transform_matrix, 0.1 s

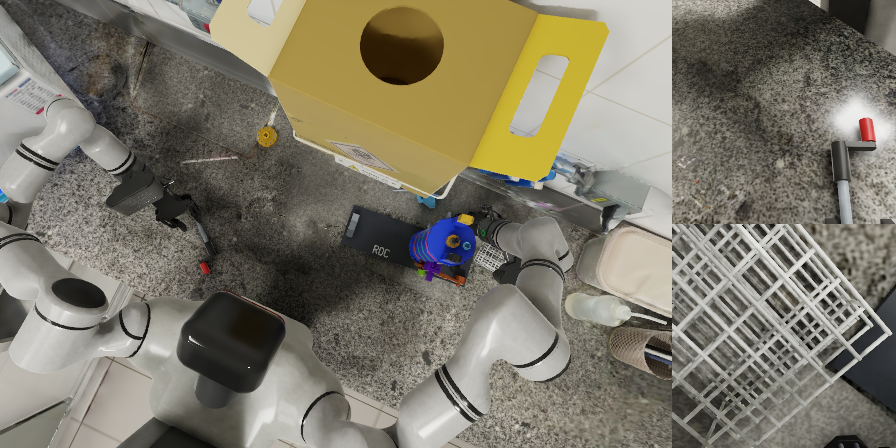R 442 -319 16, 20 19 -96, -70 72 0, 49. L 169 273 52, -28 -47 -83, -79 61 -8, 34. Camera 216 -84 933, 10 4 -99, 41 -91 0
right matrix: -0.689 -0.696 0.202 0.442 -0.669 0.718 0.190 -0.319 -0.278 -0.004 -0.961 0.016; gripper: 0.049
left matrix: -0.546 -0.789 -0.283 0.169 -0.636 0.610 -0.472 0.273 0.545 -0.077 -0.835 0.052; gripper: 0.034

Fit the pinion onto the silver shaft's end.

right matrix: -0.689 -0.696 0.204 0.442 -0.669 0.718 0.191 -0.319 -0.279 -0.005 -0.960 0.016; gripper: 0.008
left matrix: -0.546 -0.788 -0.284 0.169 -0.636 0.611 -0.472 0.273 0.546 -0.077 -0.835 0.052
